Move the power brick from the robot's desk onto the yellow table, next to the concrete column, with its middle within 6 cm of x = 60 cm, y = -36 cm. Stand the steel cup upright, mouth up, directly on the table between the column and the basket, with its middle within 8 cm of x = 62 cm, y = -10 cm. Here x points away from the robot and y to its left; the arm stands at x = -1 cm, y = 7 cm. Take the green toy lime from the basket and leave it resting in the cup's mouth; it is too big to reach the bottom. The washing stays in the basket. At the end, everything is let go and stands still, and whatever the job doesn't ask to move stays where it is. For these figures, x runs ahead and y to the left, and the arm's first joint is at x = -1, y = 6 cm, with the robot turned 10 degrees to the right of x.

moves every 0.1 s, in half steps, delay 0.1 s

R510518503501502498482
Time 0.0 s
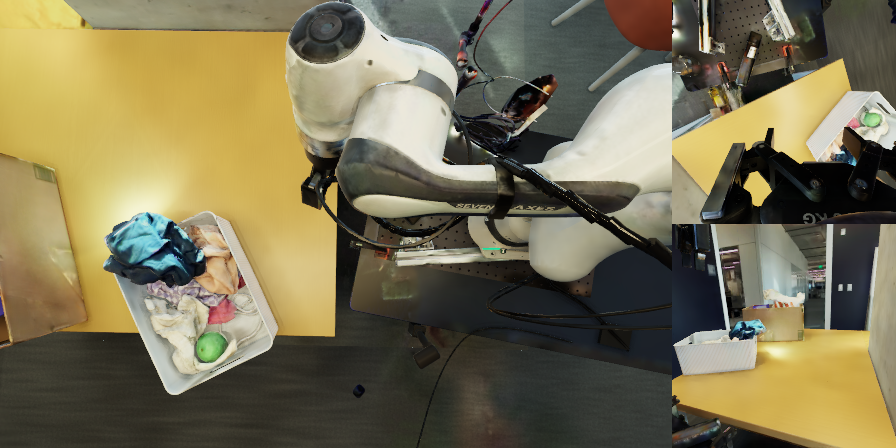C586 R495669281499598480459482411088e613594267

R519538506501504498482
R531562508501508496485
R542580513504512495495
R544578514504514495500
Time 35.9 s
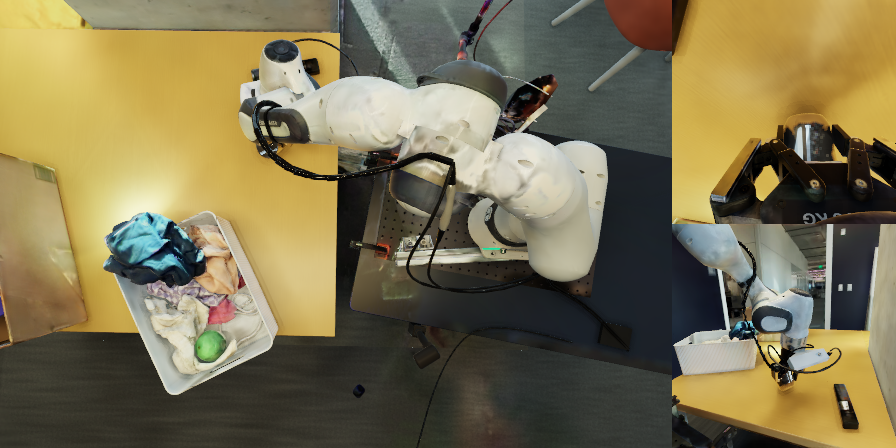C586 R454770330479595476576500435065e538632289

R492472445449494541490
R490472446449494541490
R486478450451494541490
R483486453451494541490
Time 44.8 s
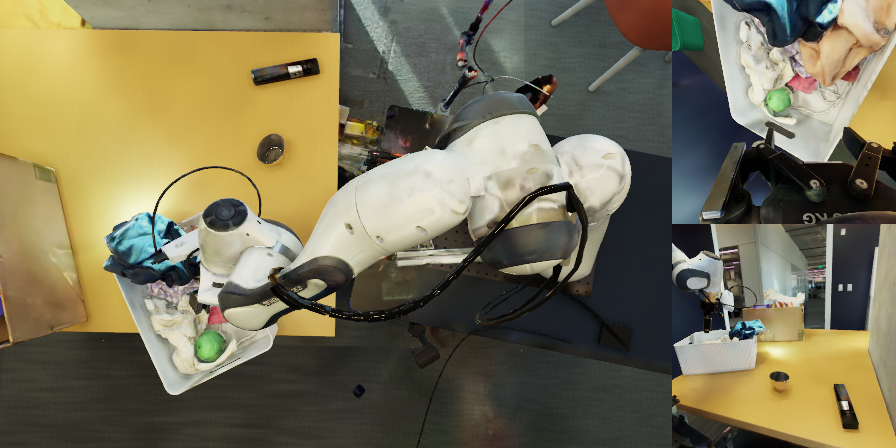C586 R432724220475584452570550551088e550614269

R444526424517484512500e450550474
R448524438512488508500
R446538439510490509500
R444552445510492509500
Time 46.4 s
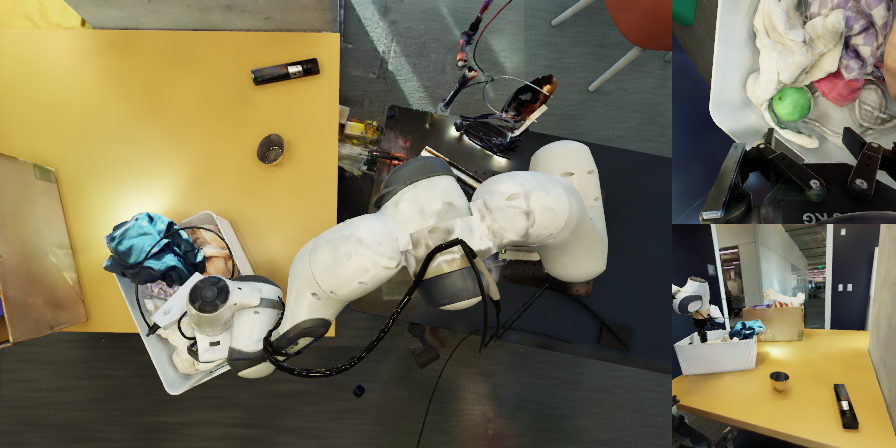C586 R421747195475588460554546570088e534635256

R469524492
R469524492
R473520494
R474514496
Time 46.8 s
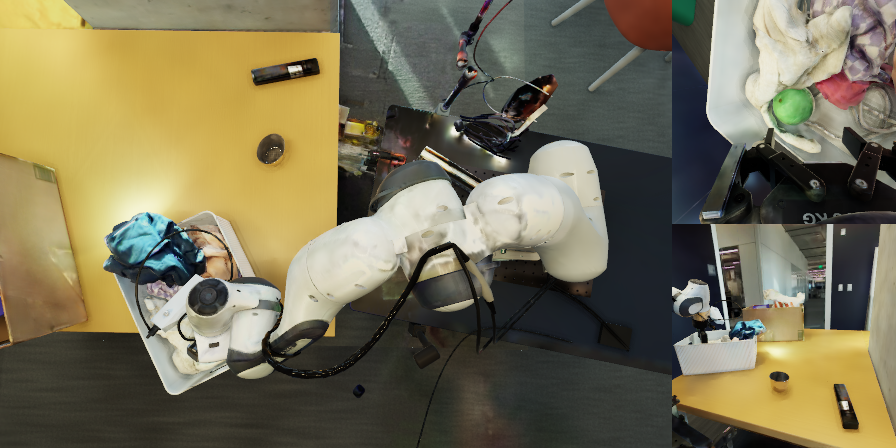C586 R420749194475589461553546571088e533638255

R475510499
R475508499
R477508499
R481508500
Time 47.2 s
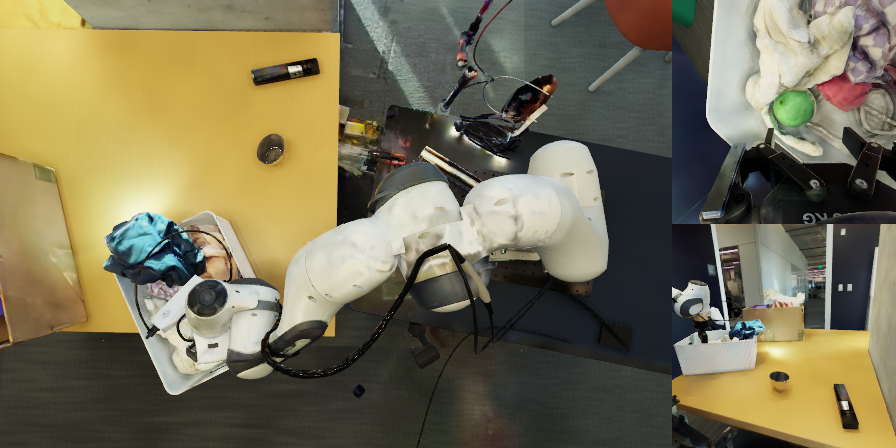C586 R419750194475589461553546571088e532639255

R485508500
R492504500
R496500499
hold
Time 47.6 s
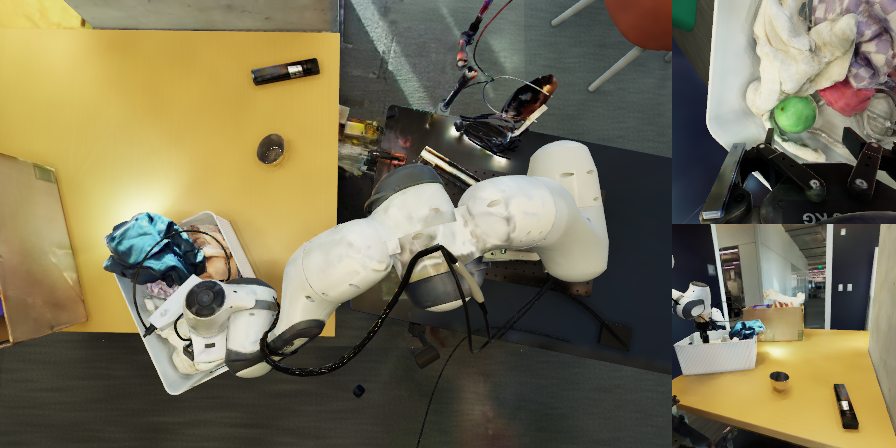C586 R417751194474589462554546570088e531641254

R503496499
R503496499
R504498499
R504498499
R504498501
R504498501
R504498501
R504498501
R497516491
R490532480
R482550469
R473564464
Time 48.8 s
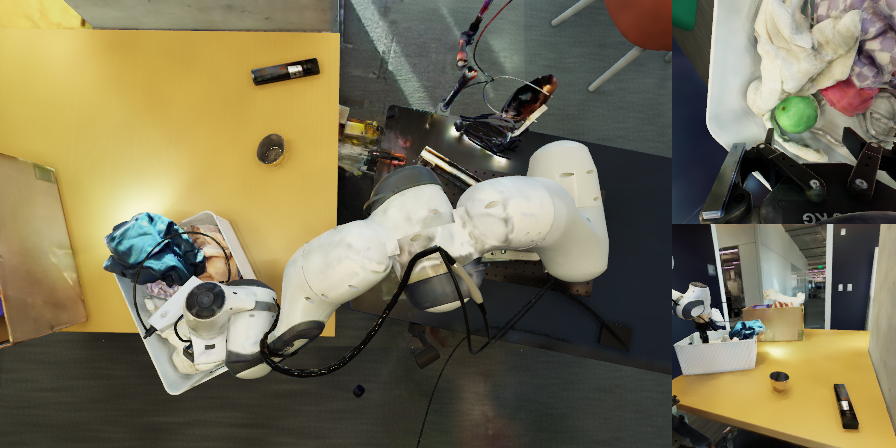C586 R417752193474588461554547570088e531643254

R469568465
R465568470
R466564475
R465560478
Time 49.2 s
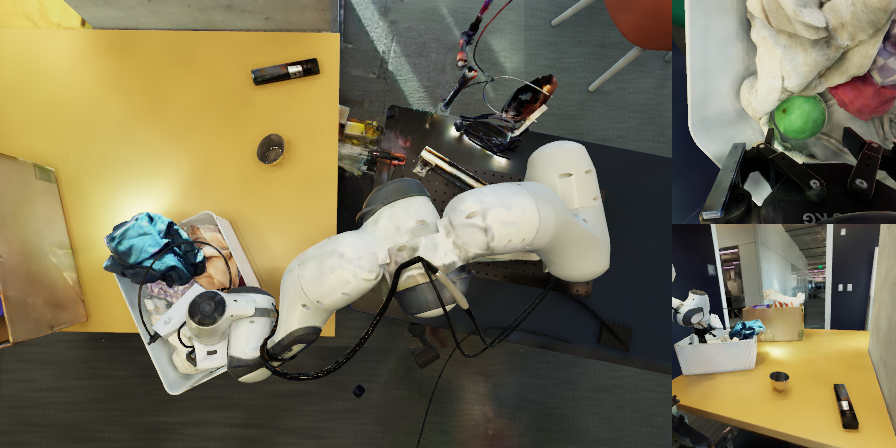C586 R415759188475589461554546570088e528650251

R465558478
R467558479
R471554480
R474550481
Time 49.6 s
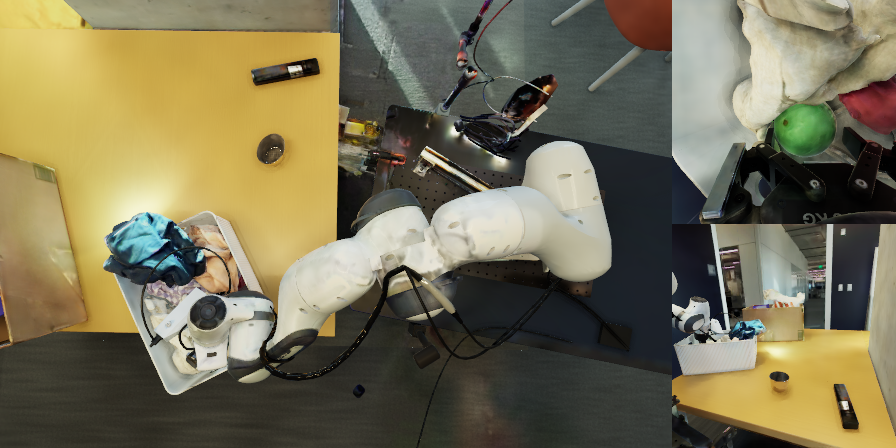C586 R412768185473588461554547570088e526659248

R478542485
R479538487
R483528493
R489520494
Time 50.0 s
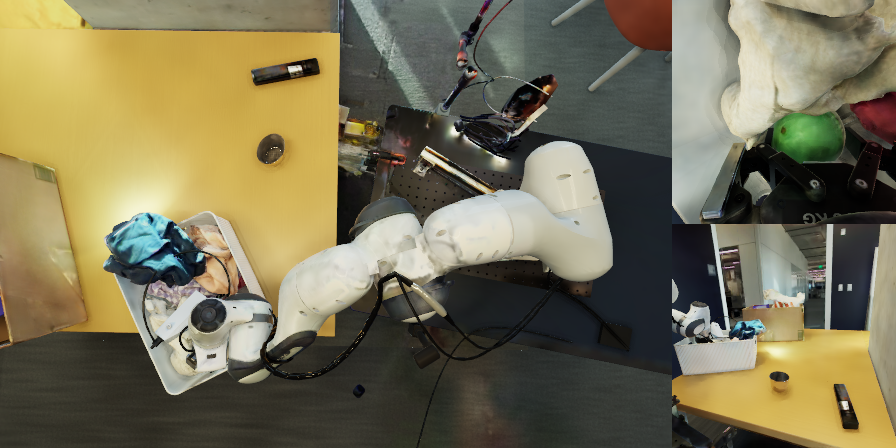C586 R410773183473588461554547569088e526667246

R493516496
R495512496
R497512497503498499460
R497512497503498499460
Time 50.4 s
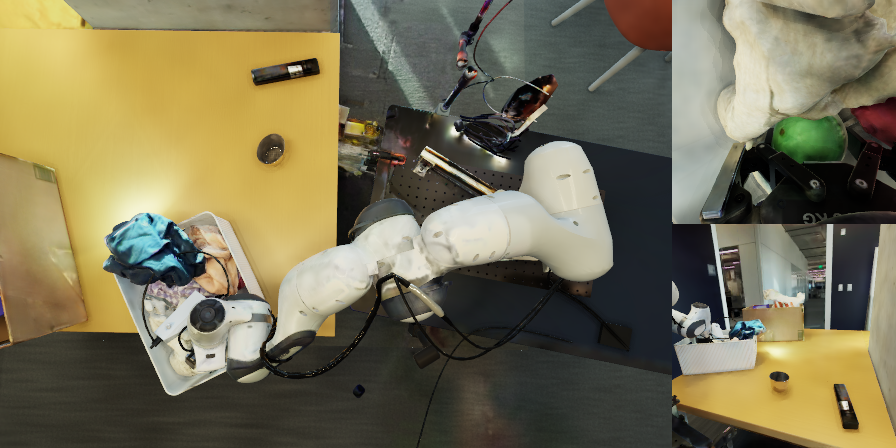C586 R409774182473588461554548569086e526669245

R497512497502498501460
R499512497500498500460
R501512498500500500460
R504512501500500500460
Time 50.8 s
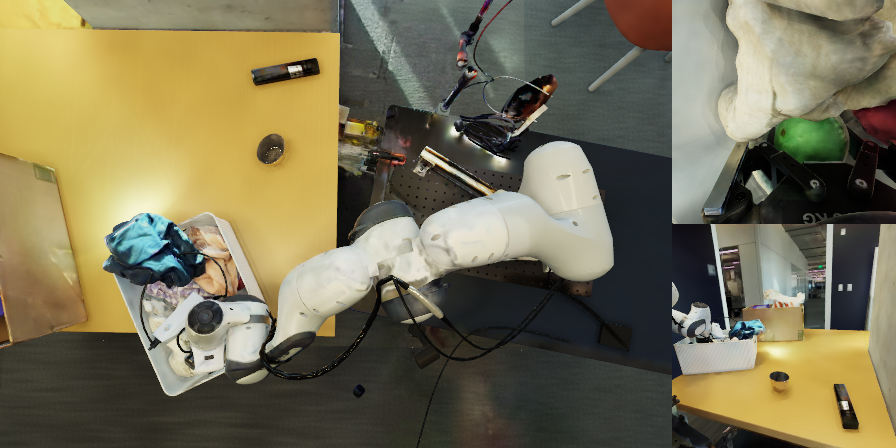C586 R408774182473588461554547570083e526670245

R504512501
R506510502
R506510502
R506510502
R512492510
R515474517
R523454528
R528432536
R536408547
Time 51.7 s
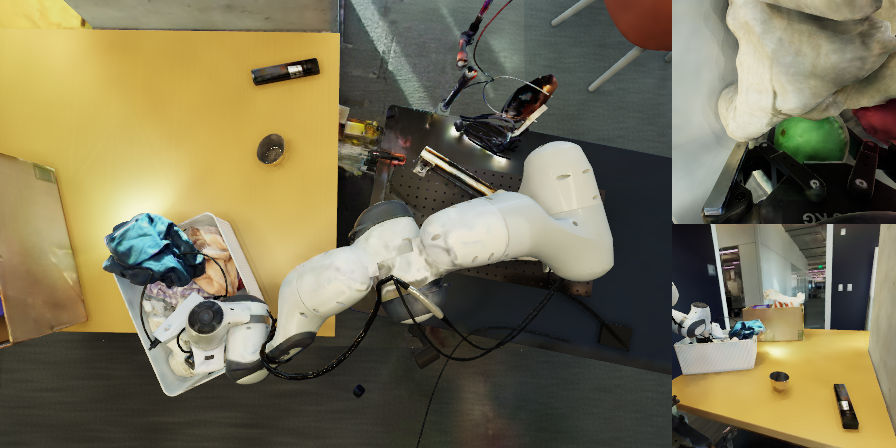C586 R408773182473588461554547570083e526669245

R542388553
R554362563
R564342570
R560372561
